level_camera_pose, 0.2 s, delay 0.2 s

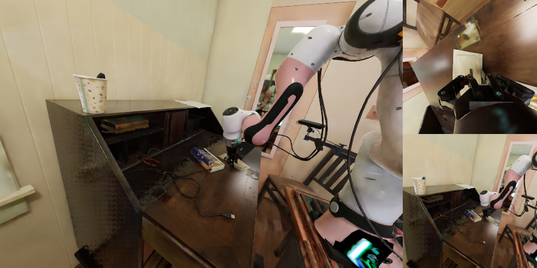R 259 373 654, 35 89 29, -68 45 -58, 31. Camera 387, 5 32 94, 99 -17 0
R565593413535589529432545442031

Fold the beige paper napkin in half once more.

R565594414535589529432545442000
